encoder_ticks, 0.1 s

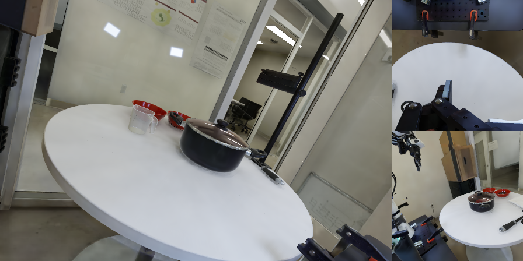R joints 6 -35 22 -133 4 87 23, 275 157 479, -16 -21 -96, -2 98 -21, 88. Camera 136 474 275, 73 -64 -24, -54 -75 38
2118,1644,2296,532,2095,3038,2309,88

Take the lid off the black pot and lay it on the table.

2078,1708,2249,516,2055,3143,2245,88
